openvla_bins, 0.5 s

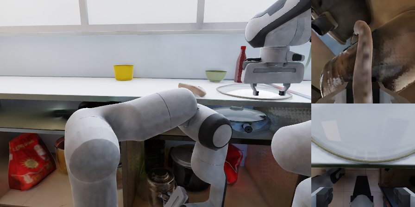R 422 -41 686, 2 97 24, 100 0 -10, 78. L 57 464 910, -29 -26 92, -53 85 8, 19. Camera 839, 0 -96 -26

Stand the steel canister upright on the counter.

128 128 128 128 128 128 255 115 110 92 136 103 125 0
